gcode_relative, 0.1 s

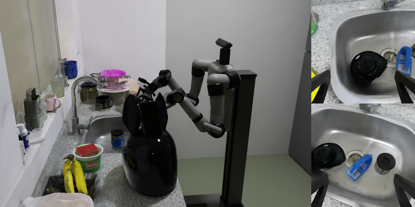R 530 -101 177, 76 25 -60, 31 -95 -1, 89. L 532 179 167, 81 -14 -57, -18 -98 0, 89. Base. Camera 630 1740 821, -10 -93 -34, -99 11 0

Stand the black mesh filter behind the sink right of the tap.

T2 G91 G1 X0.0 Y0.0 Z0.0 A0.0 B0.0 C0.0 S89.0
M100 (base) 4.9 -0.6 0.0
